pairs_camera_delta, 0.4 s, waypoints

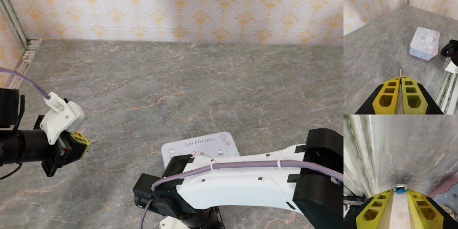R 92 248 661, 36 53 76, -22 -75 63, 23. L -178 59 630, 65 2 76, 58 63 -52, 1. Camera 697, -2 -62 -78

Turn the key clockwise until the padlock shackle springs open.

R: position x=+9 y=-6 z=-4 rotation rx=+1.0 ry=+1.5 rz=-1.8 grip=-23 | L: position x=+0 y=+0 z=+0 grip=-1
